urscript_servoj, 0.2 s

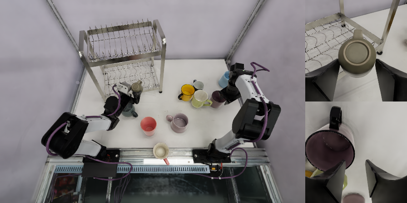R joints -15 94 74 -59 17 48, 298 -411 112, 11 -33 -94, -91 -41 4, 37. L joints -28 83 20 63 1 -1, 348 121 161, 88 -48 0, -48 -88 1, 63. Camera -125 2 848, 50 2 -87, 0 -100 -2
servoj([-0.2570, 1.6386, 1.2840, -1.0239, 0.3012, 0.8419]) # right
rq_move(151) # right
servoj([-0.4801, 1.4412, 0.3409, 1.0916, 0.0163, -0.0126]) # left
rq_move(77) # left

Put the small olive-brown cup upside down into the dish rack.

servoj([-0.2756, 1.6614, 1.2217, -0.9051, 0.2858, 0.7950]) # right
rq_move(148) # right
servoj([-0.4191, 1.6118, 0.4347, 1.2684, 0.1046, -0.0187]) # left
rq_move(192) # left
